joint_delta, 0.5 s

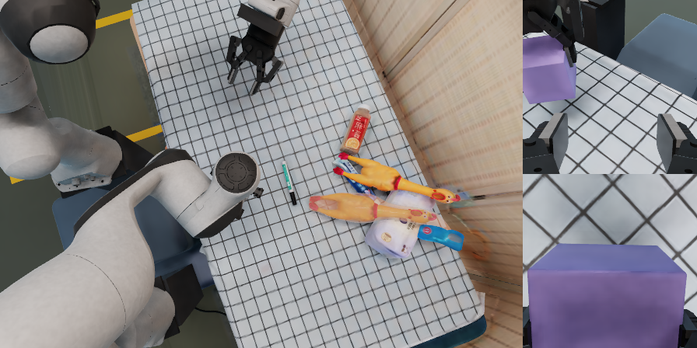R joints 16 -1 15 -149 11 148 115, 374 -12 120, -4 9 -99, -67 74 9, 65. L joints 6 28 2 -92 -27 69 110, 480 195 248, -66 -51 -55, -60 80 -2, 51. Camera 389 -134 936, 7 15 -99, 93 -38 1

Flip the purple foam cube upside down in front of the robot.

R516579497504332562621462 L489542494573554465528496
